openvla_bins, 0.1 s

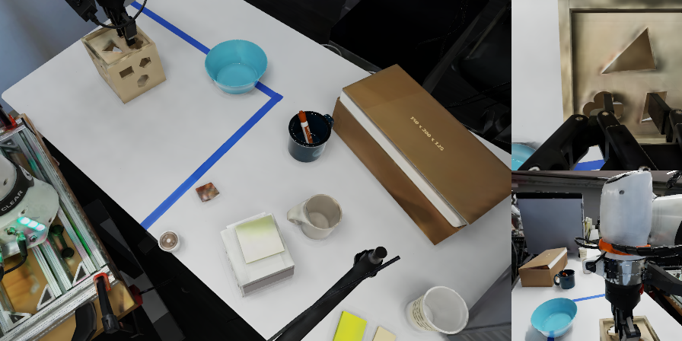R -340 -351 959, -2 46 89, -65 -68 34, 41. Camera 842, 0 -46 -89

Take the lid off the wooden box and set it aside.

128 128 128 128 128 128 117
